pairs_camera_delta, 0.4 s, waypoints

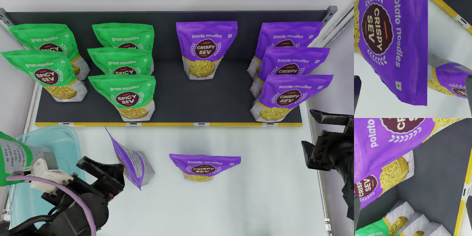R 339 28 592, 23 -43 87, 1 90 44, 85. L -166 136 544, -2 -49 87, 74 -60 -32, 85. Camera 902, -1 -32 -95

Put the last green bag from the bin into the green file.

R: position x=+0 y=+0 z=+0 grip=+1 | L: position x=-3 y=+21 z=+15 rotation rx=-4.5 ry=-2.8 rz=+0.4 grip=+1
